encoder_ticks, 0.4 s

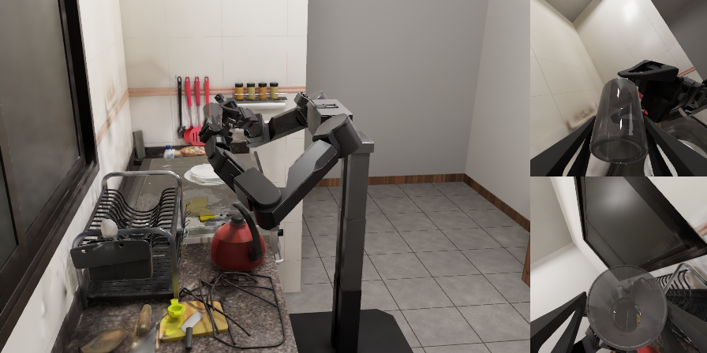R joints -54 40 46 -131 -114 -27 -8, 524 -49 412, 62 72 32, 68 -30 -67, 83. L joints 59 -35 -59 104 43 -17 21, 527 -8 385, 8 -88 46, -83 -32 -46, 60. Torso joints 34. Base. Camera 523 1862 858, -9 -94 -34, -100 10 0
1434,2507,2576,559,747,1736,1962,83,2717,1648,1381,3230,2540,1858,2287,60,34,0,0,2048

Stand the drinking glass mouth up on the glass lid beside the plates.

1436,2508,2582,566,752,1739,1960,63,2717,1648,1381,3230,2541,1860,2287,53,34,0,0,2048
